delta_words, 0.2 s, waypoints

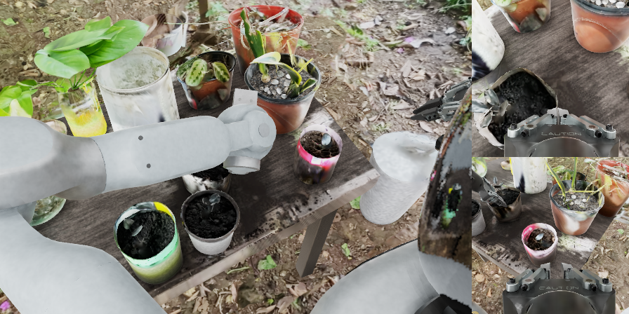R 362 610 564, -59 74 33, 48 0 88, 18. L -6 760 561, -6 88 47, 99 10 -5, 3. Camera 863, 0 80 60, 100 0 0

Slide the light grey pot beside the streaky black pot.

R right 0 tipaway 0 open 1 L right 35 up 1 near 9 cw 5 close 3
